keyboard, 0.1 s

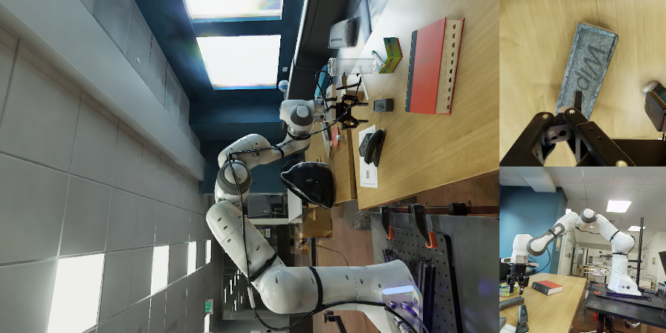R 1068 418 -494, 1 100 5, 15 -5 99, 66. Camera 499, 97 -5 -25, 5 100 0

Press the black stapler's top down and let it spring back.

> d8 w9 q3
